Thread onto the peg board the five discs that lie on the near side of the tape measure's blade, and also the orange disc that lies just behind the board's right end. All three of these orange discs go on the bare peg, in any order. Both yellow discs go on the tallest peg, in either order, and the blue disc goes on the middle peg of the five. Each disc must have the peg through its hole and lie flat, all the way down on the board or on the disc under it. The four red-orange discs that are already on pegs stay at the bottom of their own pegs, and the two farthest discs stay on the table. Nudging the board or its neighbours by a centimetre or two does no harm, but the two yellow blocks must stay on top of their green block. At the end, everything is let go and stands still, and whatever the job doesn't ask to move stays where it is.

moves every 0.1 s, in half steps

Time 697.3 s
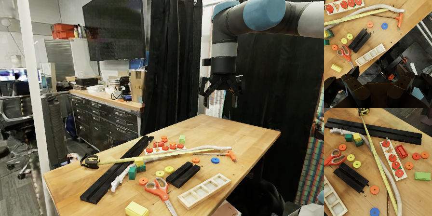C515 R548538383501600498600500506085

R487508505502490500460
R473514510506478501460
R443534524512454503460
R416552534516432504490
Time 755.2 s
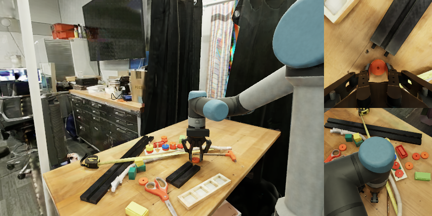C515 R536608419500600495401500512033

R500496500500500500467
R500482500500500500467
R500468500
R500444502
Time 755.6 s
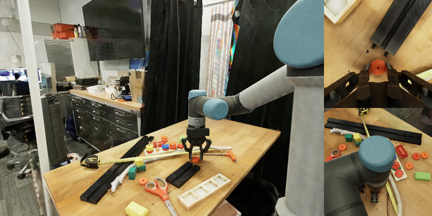C515 R536606419500600495401500512033

R498424502
R464420516500518500490
R431420532500534500490
R383438554500558500490
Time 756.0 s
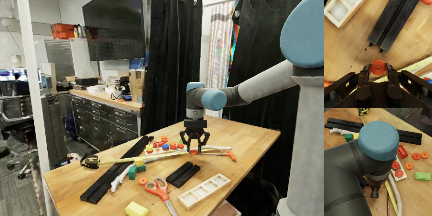C515 R533597421499600495402500518033

R344458572500578500490
R320476582500590500490
R304488587500596500490
R316496581500590500490
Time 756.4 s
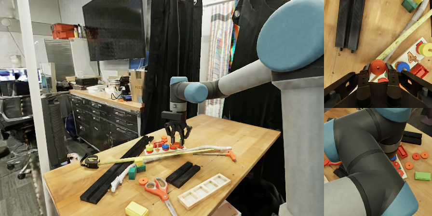C515 R513593431498600496414500551033

R330502574500584500490
R366504558500566500490
R398504545500550500490
R434504528500532500490
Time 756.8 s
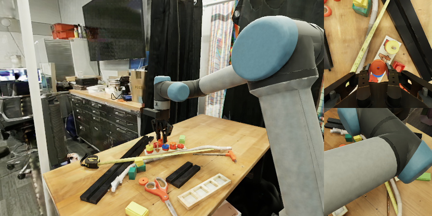C515 R496593438497600497432500574033

R462504516500518500490
R482504508498510500490
R491504504
R496504501
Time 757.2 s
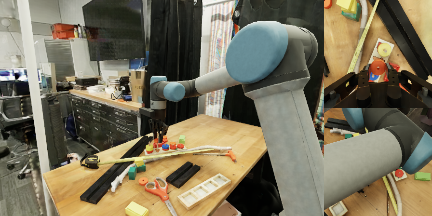C515 R492593440496600497437500578033

R498504502
R500504500
hold
hold
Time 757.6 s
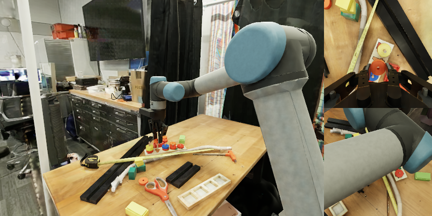C515 R492593440497600496437501578033

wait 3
R502502500
R500502498
R500504500
R500504500
R500504500
R500504500
R500506500
R500506500
R500506500
R500506500
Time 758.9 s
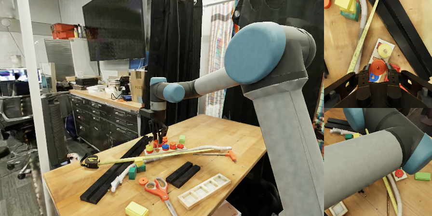C515 R492594440497600496437501578033

R500506500
R500506502
R500506502
R500504502
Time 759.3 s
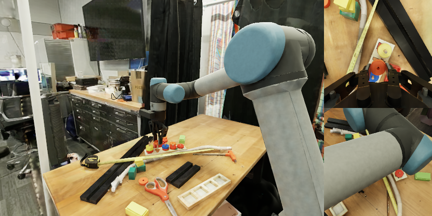C515 R492595440496600496437501578033

R500506500
R502506500
R502506500
R502504500
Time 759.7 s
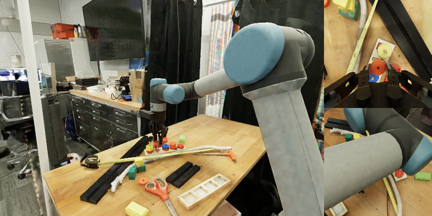C515 R492596440496600496437501578033

R500504500
hold
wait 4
R500506500
R500514500
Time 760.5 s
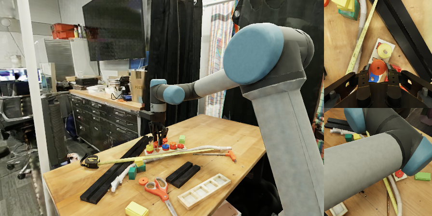C515 R492596440497600496437501578033

R500526500
R500536500
R500542500
R500544500
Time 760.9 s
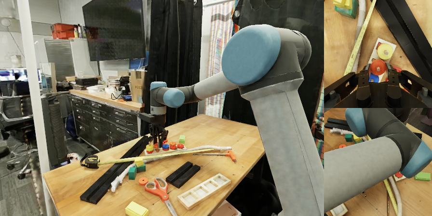C515 R492599440497600496437501578033

R500536500
R500530500
R500520500
R500512500
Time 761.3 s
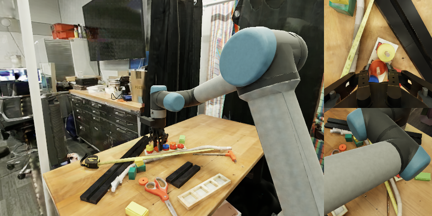C515 R492604440497600496437501578033

R500506500
hold
hold
hold
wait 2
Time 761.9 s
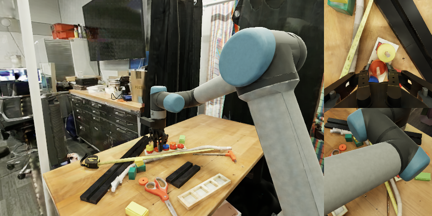C515 R492605440497600496437501578033

R500498500502500500514
R500498500502500500510
R500484500502500500510
R500468500500500500510
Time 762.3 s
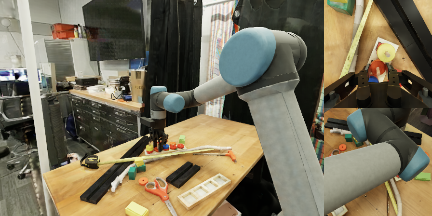C515 R492605440496600497437500578034

R503442503500496500508
R505418505500492502500
R519408523500470502500
R536404541502450502500
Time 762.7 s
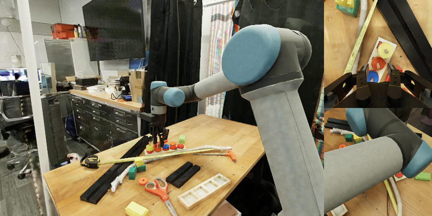C515 R493599440497600496435501576043

R556420562502424502500
R571436577502404502500
R579454585502394500500
R582470590502388500500
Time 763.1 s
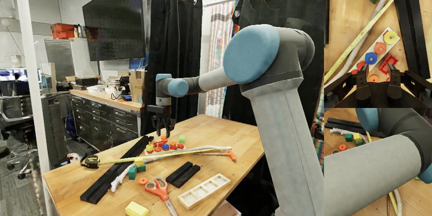C515 R500590449498600495412500547043

R578482583500396500500
R571490577500406500500
R556494560500426500500
R541496546500444500500
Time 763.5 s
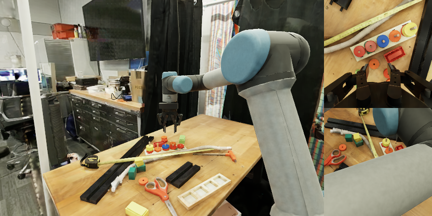C515 R508589457500600495401500512043

R526496530500464500500
R516496518500480500500
R510496510500490500500
R505498505
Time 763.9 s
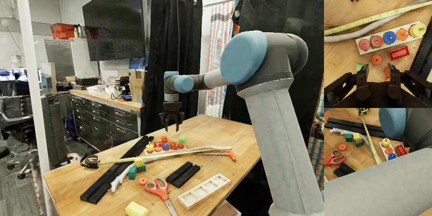C515 R511589460500600495400500498043

R503498505
R502498502
hold
hold
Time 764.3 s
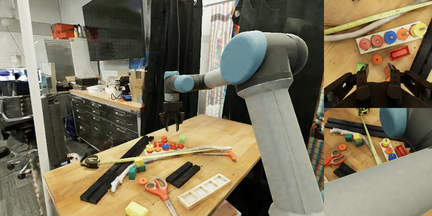C515 R511588461500600495400500497043

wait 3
R500510500500512500500
R500520500500526500500
R502538500500546500500
R502556498500564500500
R504568499500566500500
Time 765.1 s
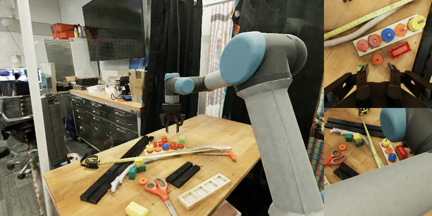C515 R512592461500600495401500513043

R502578498500566500500
R502576498500548500500
R502574498500534502500
R500564498500520502500
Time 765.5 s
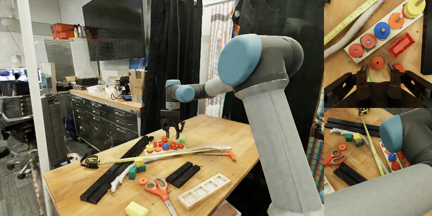C515 R512600461499600495406500533043

R500556498500510502500
R500544498
R500534498
R500524498
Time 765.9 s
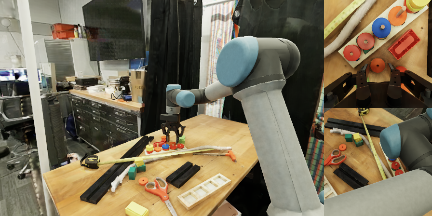C515 R512606461498600495407500537043

R500516498
R500510498
R498506498
R498504498
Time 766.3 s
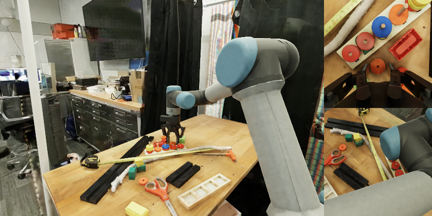C515 R512607461498600495407500537043

hold
hold
hold
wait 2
R500498500500500500460
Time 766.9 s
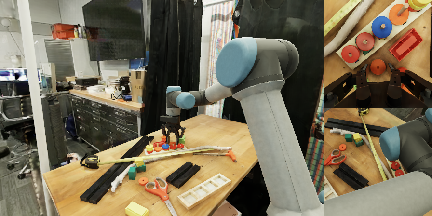C515 R512608461498600495407500538043

R500498500500500500460
R500498500500500500460
hold
R500500500500500500467
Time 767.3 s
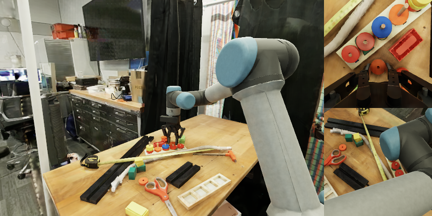C515 R512608461498600495407500538033

R500500500500500500467
R500486500500500500467
R500474500
R500452500
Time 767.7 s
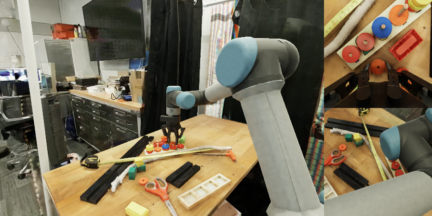C515 R512607461498600495407500538033

R500430500
R482420482500514500490
R463416463502526500490
R435430432502548500490
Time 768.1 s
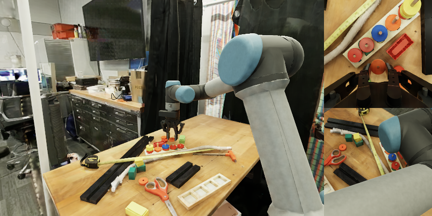C515 R511600460498600494408500540033

R412442408502564500490
R402460398502572500490
R399474393500574500490
R416484409500562500490
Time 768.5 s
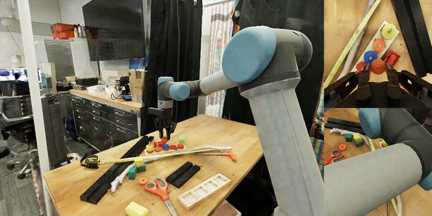C515 R499594447497600495424501565033

R432490427502550500490
R456492451502534500490
R474492472502520500490
R487494485502510500490
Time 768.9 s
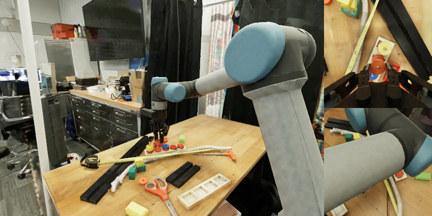C515 R493594441496600496436501576033

R494494492
R497494497
R498494500
R500494500
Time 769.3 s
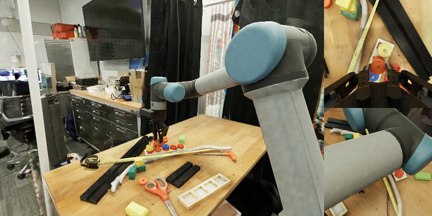C515 R492594440496600496437501578033

R502496500
R502496500
hold
hold
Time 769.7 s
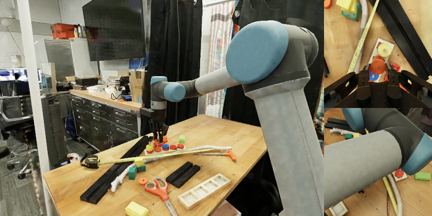C515 R492593440496600497437500578033

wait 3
R500504502
R500504502
R500506502
R500508502
R500508502
R500510500
R500510500
R500512500
R500512500
R500512500
R500514500
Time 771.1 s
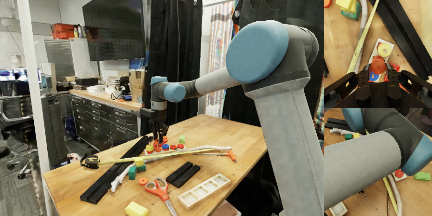C515 R492593440496600497437499578033

R500514502
R500514502
R500514502
R500514500
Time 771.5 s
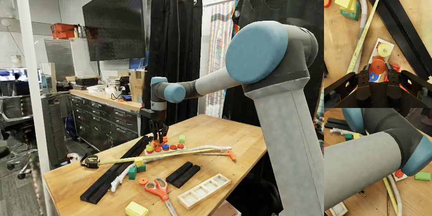C515 R492594440496600497437499578033

R500514500
R500514500
R500514500
R500512500
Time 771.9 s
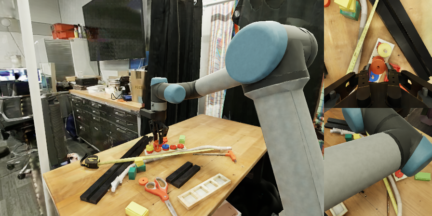C515 R492595440496600497437499578033

R500512500
R500512500
R500512500
R500510500
R502510500
R502508500
R500506500
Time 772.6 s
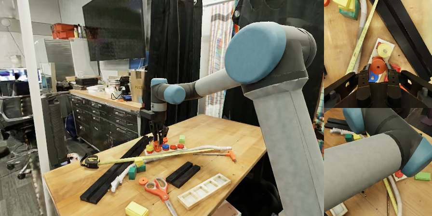C515 R492596440496600497437500578033

R500504500
hold
hold
hold
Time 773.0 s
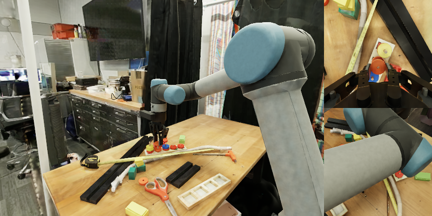C515 R492596440496600497437500578033

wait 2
R500502500
R500508500
R500516500
R500524500
R500528500
R500530502
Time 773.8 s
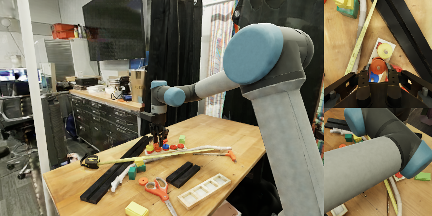C515 R492598440496600497437500578033

R500526502
R500522502
R500514500
R500510500
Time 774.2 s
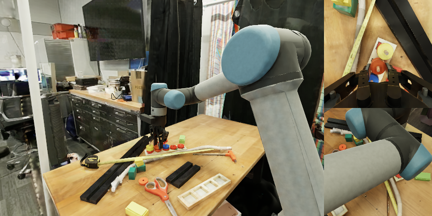C515 R492601440496600497437500578033

R500506500
hold
hold
hold
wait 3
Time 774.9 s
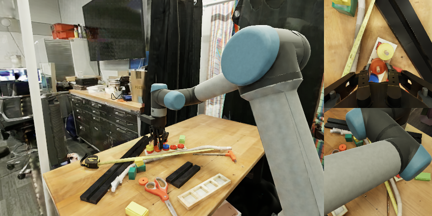C515 R492602440496600497437500578033

R500498500500500500514
R500498500500500500510
R500484500500500500510
R500470500500500500510
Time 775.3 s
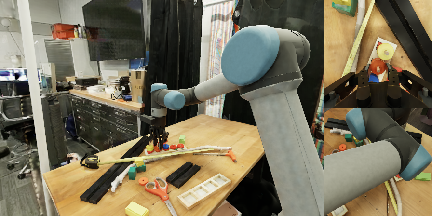C515 R492602440496600497437500578034

R497448487497502503508
R492428472494506507500
R485426441488510516500
R479428413484516525500
